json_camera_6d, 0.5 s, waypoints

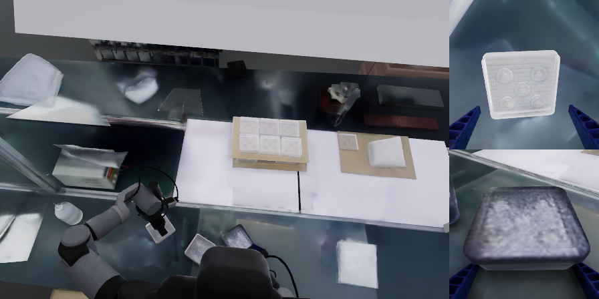R 77 454 1288, -49 -49 72, 85 -45 26, 103. L -298 337 1282, 4 55 84, 61 65 -45, 103. Camera 1352, 2 -49 -87
{"right": {"position": [0.077, 0.454, 1.288], "rotation": [-0.198, -0.741, -0.641, 0.851, -0.455, 0.263], "gripper": 0.103}, "left": {"position": [-0.298, 0.337, 1.282], "rotation": [0.790, -0.528, 0.311, 0.612, 0.649, -0.452], "gripper": 0.103}}

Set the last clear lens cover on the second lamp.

{"right": {"position": [0.099, 0.477, 1.263], "rotation": [-0.201, -0.744, -0.637, 0.852, -0.454, 0.261], "gripper": 0.103}, "left": {"position": [-0.303, 0.351, 1.309], "rotation": [0.790, -0.529, 0.311, 0.612, 0.649, -0.452], "gripper": 0.103}}
